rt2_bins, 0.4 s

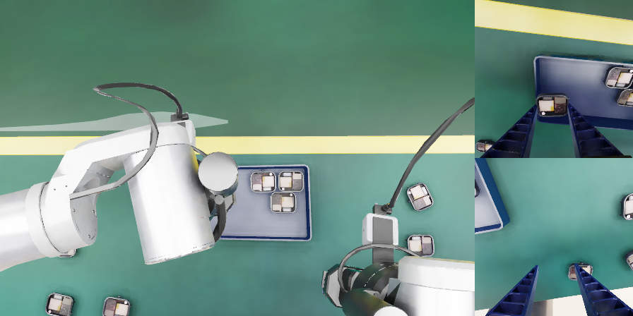R 174 -171 52, 1 0 -100, -16 -99 0, 53. L 299 75 57, 0 0 -100, 14 -99 0, 44. Camera 300 5 709, 11 1 -99, 0 -100 -1

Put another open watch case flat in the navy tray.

0 109 113 126 127 127 123 122 140 106 126 128 128 115 177
